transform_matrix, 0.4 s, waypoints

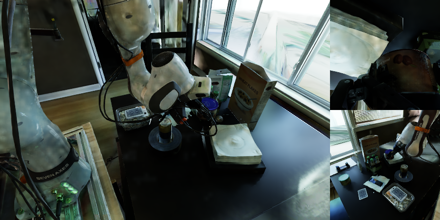R 561 -38 158, 56 -4 -83, 7 100 0, 82. Camera 152 -407 626, 38 66 -65, 86 -51 -1
matrix: -0.824 0.070 0.563 0.561 0.059 0.998 -0.037 -0.038 -0.564 0.003 -0.826 0.158; gripper: 0.082

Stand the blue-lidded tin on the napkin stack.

matrix: -0.794 0.250 0.554 0.605 0.208 0.968 -0.139 -0.156 -0.572 0.005 -0.821 0.149; gripper: 0.043
